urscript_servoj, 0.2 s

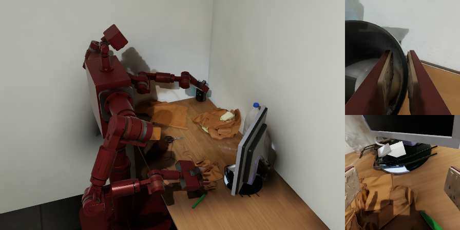R joints 62 -76 -74 -116 38 24 0, 341 -418 132, 93 0 -37, -13 -94 -31, 74. L joints 26 99 -65 -19 15 47 -50, 758 389 91, 69 22 -70, 30 -95 0, 11. Camera -256 -1452 1305, 31 76 -56, 93 -38 0
servoj([1.0739, -1.3183, -1.2881, -2.0234, 0.6645, 0.4192, 0.0033]) # right
rq_move(0) # right
servoj([0.4583, 1.7222, -1.1270, -0.3317, 0.2544, 0.8152, -0.8747]) # left
rq_move(218) # left

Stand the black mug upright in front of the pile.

servoj([0.4583, 1.7226, -1.1269, -0.3317, 0.2548, 0.8155, -0.8759]) # left
rq_move(255) # left
